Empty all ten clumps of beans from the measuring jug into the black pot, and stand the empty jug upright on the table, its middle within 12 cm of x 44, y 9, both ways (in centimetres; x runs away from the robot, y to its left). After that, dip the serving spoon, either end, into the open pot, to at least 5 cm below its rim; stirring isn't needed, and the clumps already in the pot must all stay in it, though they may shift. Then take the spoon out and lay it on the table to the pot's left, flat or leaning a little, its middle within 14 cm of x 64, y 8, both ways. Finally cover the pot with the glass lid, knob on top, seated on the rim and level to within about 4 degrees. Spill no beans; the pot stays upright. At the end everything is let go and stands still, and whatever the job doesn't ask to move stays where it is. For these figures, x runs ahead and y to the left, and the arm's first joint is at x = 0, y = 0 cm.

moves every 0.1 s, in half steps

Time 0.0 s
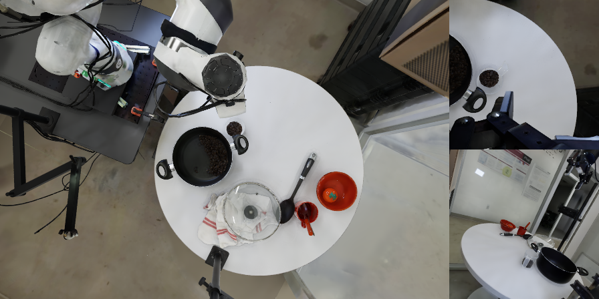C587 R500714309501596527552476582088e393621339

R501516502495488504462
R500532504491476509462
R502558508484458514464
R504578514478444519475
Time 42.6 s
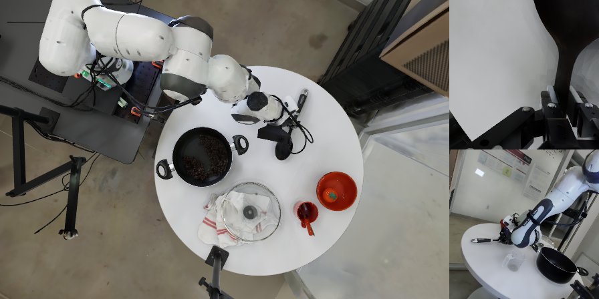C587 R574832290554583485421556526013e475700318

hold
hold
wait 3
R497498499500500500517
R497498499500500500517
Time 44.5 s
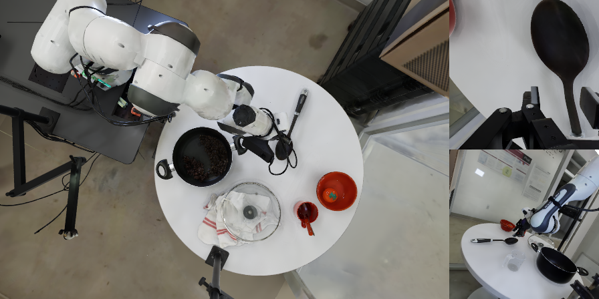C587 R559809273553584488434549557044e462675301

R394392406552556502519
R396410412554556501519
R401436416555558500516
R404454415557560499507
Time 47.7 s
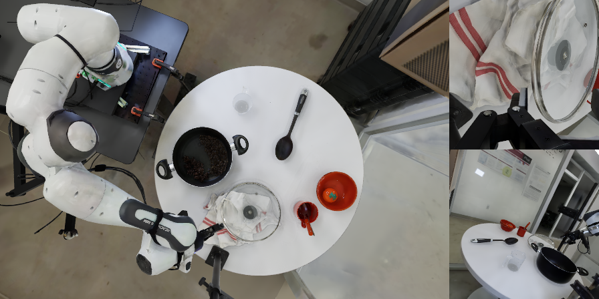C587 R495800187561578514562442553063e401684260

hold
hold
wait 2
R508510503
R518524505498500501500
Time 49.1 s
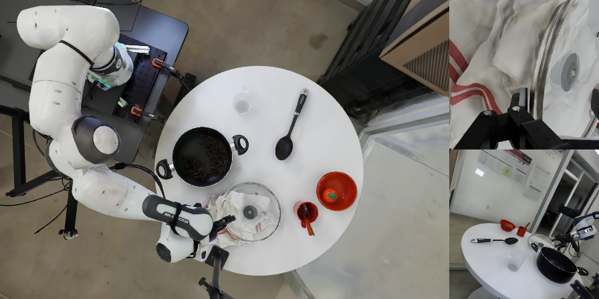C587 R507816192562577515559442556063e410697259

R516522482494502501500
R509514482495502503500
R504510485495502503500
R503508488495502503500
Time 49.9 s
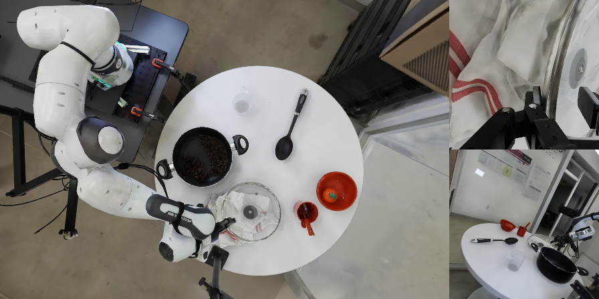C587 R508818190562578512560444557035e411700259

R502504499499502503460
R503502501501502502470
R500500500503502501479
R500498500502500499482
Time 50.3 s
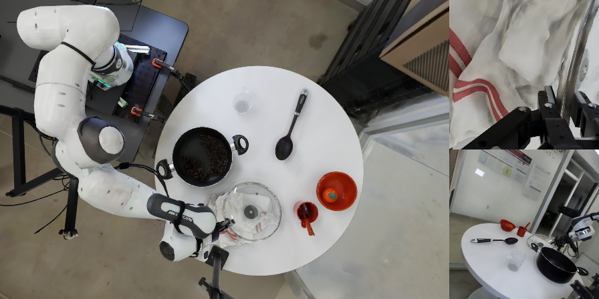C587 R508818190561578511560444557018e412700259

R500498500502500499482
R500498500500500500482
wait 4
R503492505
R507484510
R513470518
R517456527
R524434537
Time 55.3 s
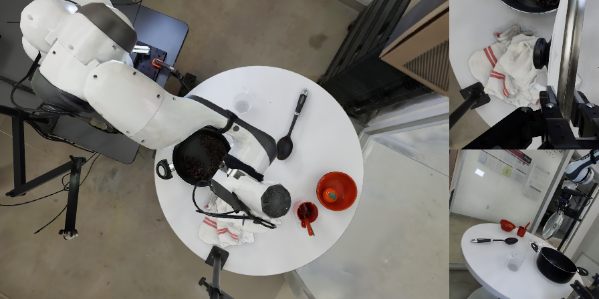C587 R516749226484598490578519560015e435643299

R421464628440462566490
R419486624435460559490
R419498623433460556490
R418516616431460550490
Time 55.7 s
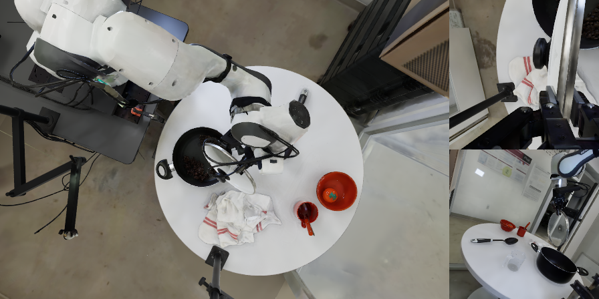C587 R511749245463585463557552564015e437637312

R421526613427458548490
R429542602426460544490e543506577
R438554593424462540490e570532569
R454570575424472536490
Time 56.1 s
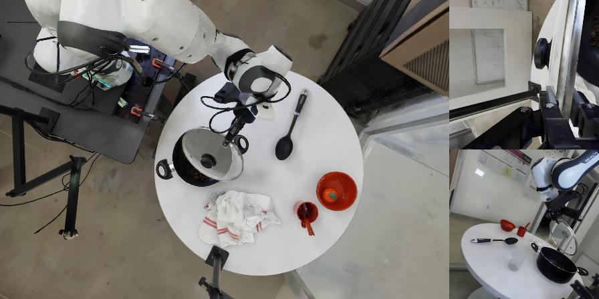C587 R499760267455555430527583548015e445639324

R468584555427478532490
R486594531430484529490
R500598513432490525490
R510590502438492523490
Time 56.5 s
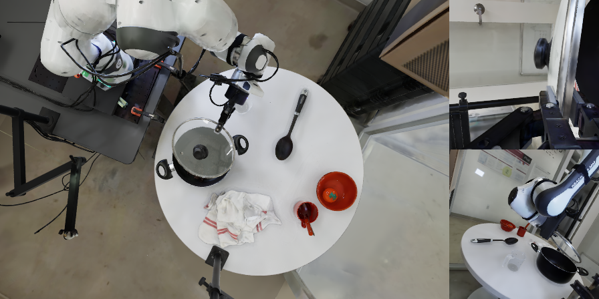C587 R493773277454529416512596527015e460652329

R518584500441494521490
R522558494451492514490
R524534491459492511490
R524504486469492506490
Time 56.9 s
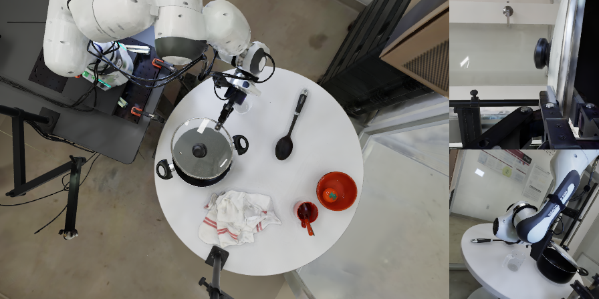C587 R492789280452508413503600507015e473675334

R525482482478492504490
R524470480483492501490
R519464480485492501490
R516466482486492502490
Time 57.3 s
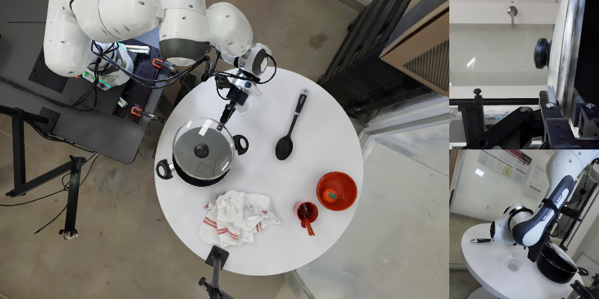C587 R494789280452505413503600504015e475679335

R512468483486492502490
R508474485488492503490
R507482492492494502490
R503492496496496500490
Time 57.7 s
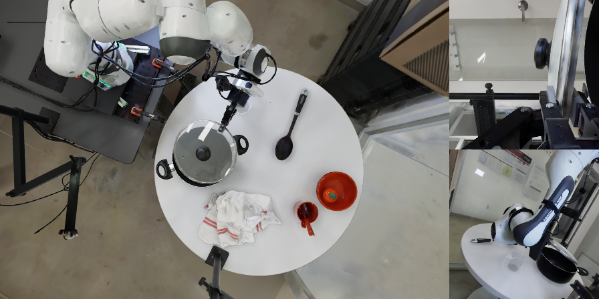C587 R495786278454500411502600499015e475679336

hold
hold
R496502500
R495502498
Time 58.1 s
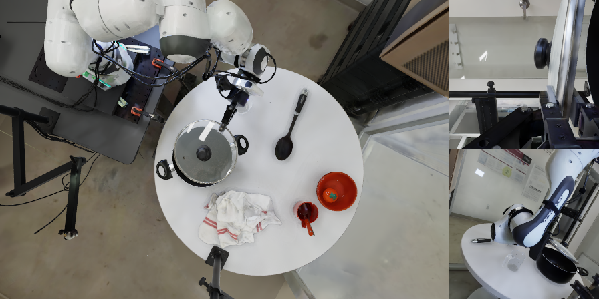C587 R495786278455499411502600498015e475679336

hold
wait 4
R495506494
R487514486
R478524477499500498490
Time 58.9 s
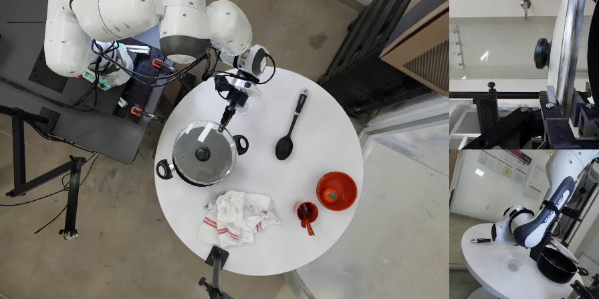C587 R495786278455499411502600498015e475679336

R472534469
R473542471
R477546475
R487544486
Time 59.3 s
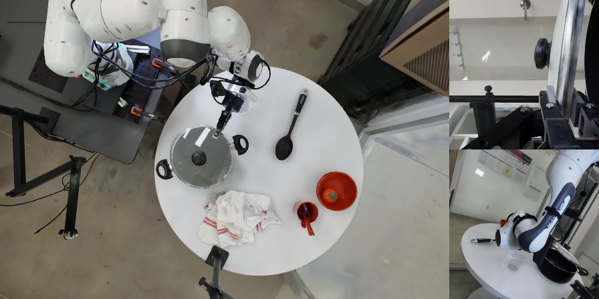C587 R490790273455498411502600496015e475681335

R495540494
R502532499
R506526499
R508520498503502496540
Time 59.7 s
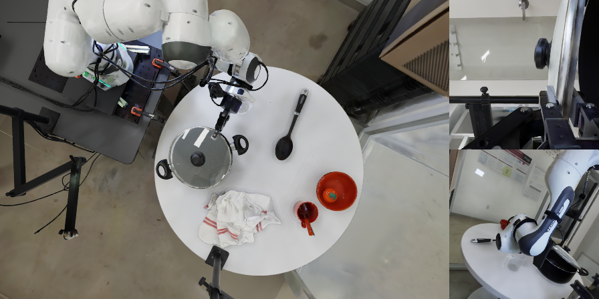C587 R489793273456498410502600497016e476683334

R506516499503502496540
R505514497506502495540
R502514499509502491534
R500516500516502488525
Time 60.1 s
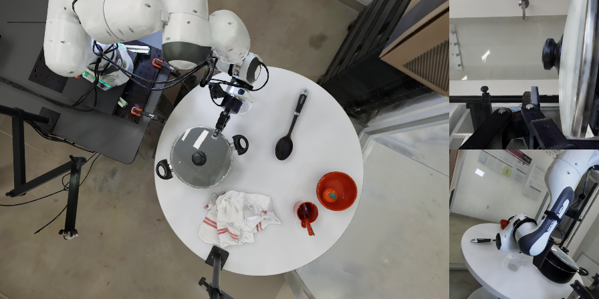C587 R490792273456498410502600496044e476683334

R499516498521502483516
R496518497530502479506
R495516498536502474500
R491520500543500469500
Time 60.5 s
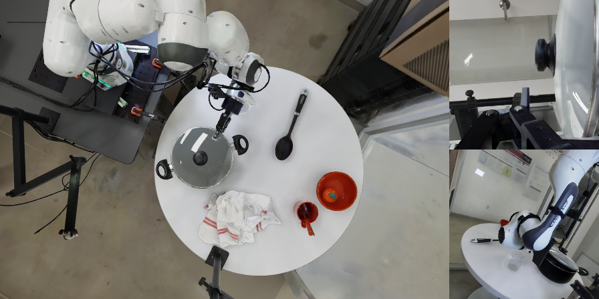C587 R491795271456510411511599506060e474678331

R487520502545500465500
R486522502549500463500
R485520505549502463500
R484520508549502463500
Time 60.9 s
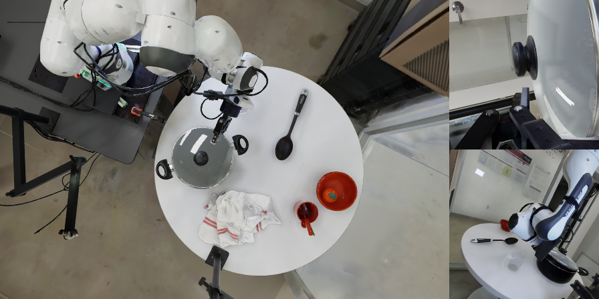C587 R490799269459535416526593526060e468666324

R485520510549502463500
R486518513547500464500
R488514517544500466500
R492510521541500470500
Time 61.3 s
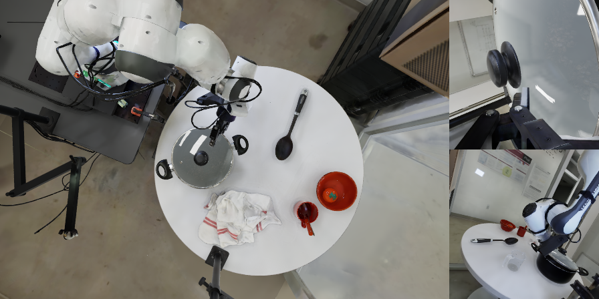C587 R490802269467558425540580544060e460657317

R497506526537502471500
R503506530535502472500
R506506532534502473500
R513504536530500475500
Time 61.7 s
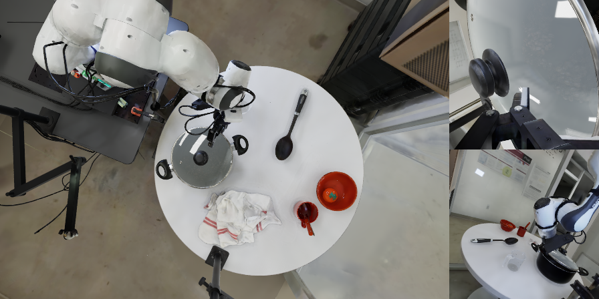C587 R490804270473570434547569554060e455652313

R519502540526500479500
R524496546519500484500e480478505
R530490550514500487500
R537472560511500490500
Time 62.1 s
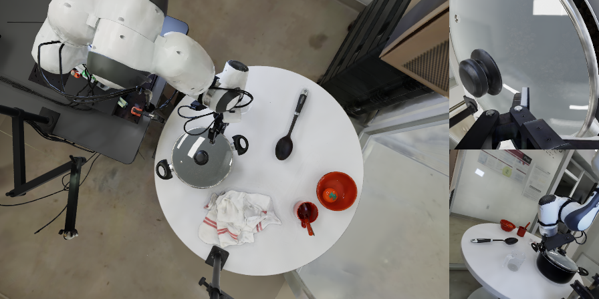C587 R492804274479577440551561560060e452649313

R543456568509502491500
R548436574508504494500
R548422577505502497500
R536432567506500499528
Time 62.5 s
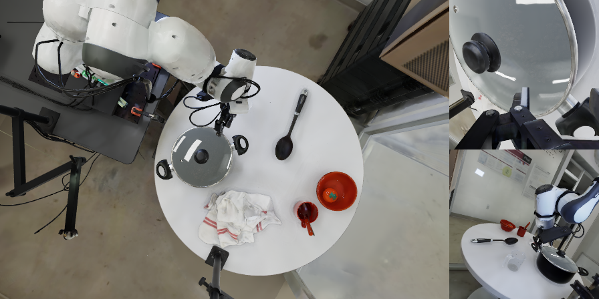C587 R499797281480578441554559560061e450645317

R527448556506500499528
R510472540506500499525
R501488526507502501516
R497498521507502501507
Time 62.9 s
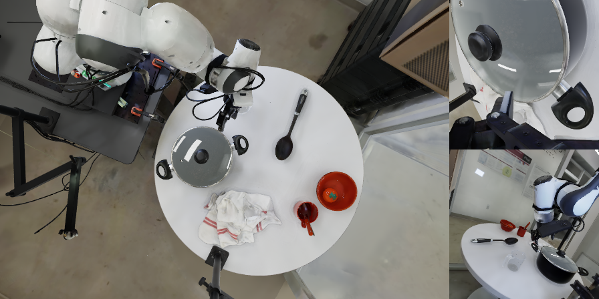C587 R502792285481578440553559560088e448642320

R499500521507502501500
R500500520507502501500
R501500521507502501500
R502500519506500499500
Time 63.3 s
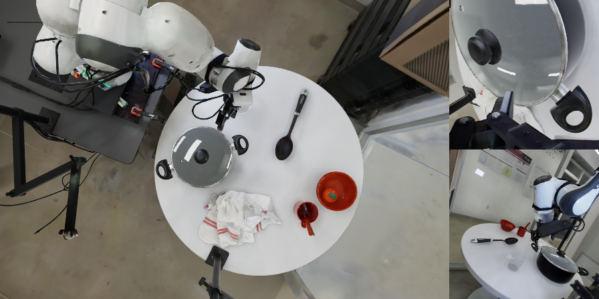C587 R501792286480579442553559561088e448642320

R504498514
R503498507
hold
hold
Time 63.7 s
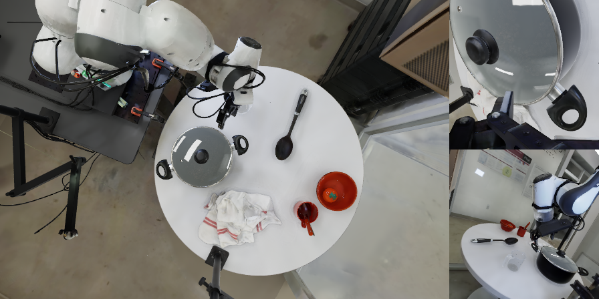C587 R502791287480579442553558562088e448642320

hold
hold
hold
hold
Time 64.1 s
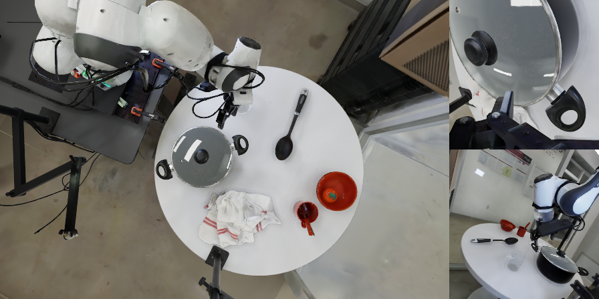C587 R501791288480580443554557562088e447642320

hold
hold
hold
hold
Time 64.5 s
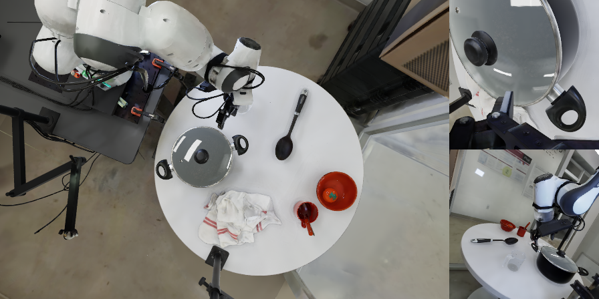C587 R501791287480580443554557562088e447642320

hold
hold
hold
hold
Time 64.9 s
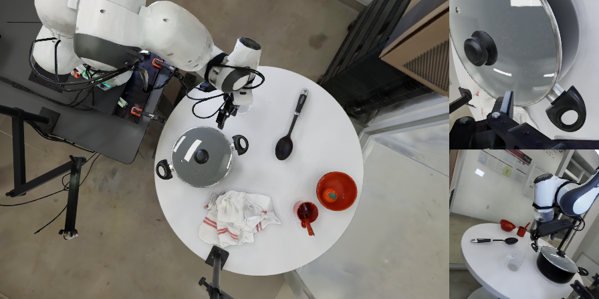C587 R501791287480580443554557562088e447642320

hold
hold
hold
hold
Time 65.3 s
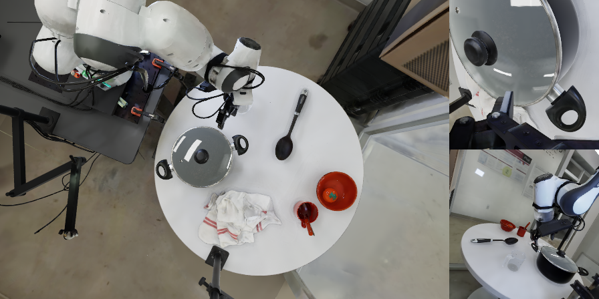C587 R501791287480580443554557562088e447642320

done
